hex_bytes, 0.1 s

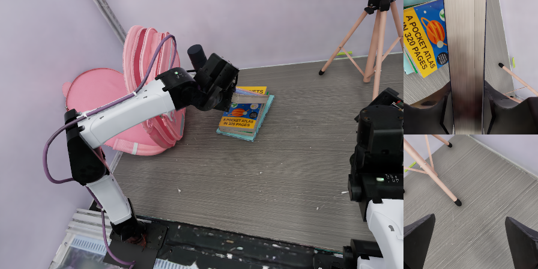R 274 511 345, 73 23 65, 57 33 -76, 86. L -87 493 540, 0 63 78, 47 -69 56, 25. Camera 702, -26 74 62, 94 33 0

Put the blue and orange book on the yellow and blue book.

8008008008008008000008047FC8128138057FEFF0
